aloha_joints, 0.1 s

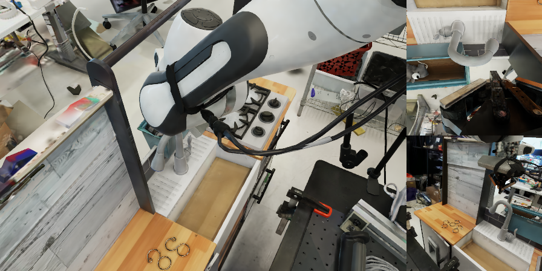R joints 4 33 -8 -111 25 162 -28, 700 -48 259, 33 5 -94, -6 100 3, 0. Camera 342 324 834, 34 -55 -76, -85 -53 0
[0.067, 0.574, -0.132, -1.930, 0.436, 2.825, -0.481, 0.00]

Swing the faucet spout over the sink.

[0.014, 0.687, -0.108, -1.779, 0.457, 2.783, -0.508, 0.00]
